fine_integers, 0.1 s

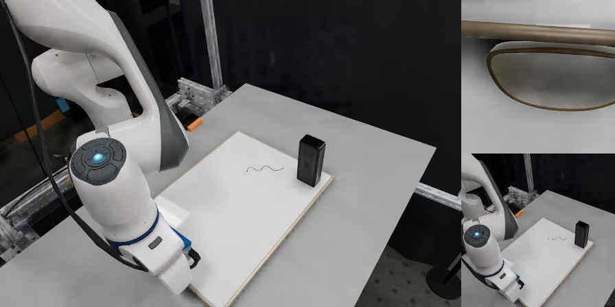R 429 -232 42, -3 -1 -100, 100 -5 -3, 79. Camera 761 -332 582, -50 53 -68, 78 61 -10
42933,-23182,4192,-22729,-21528,451,7912

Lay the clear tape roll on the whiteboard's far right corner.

43227,-22936,2801,-22815,-21609,51,7980
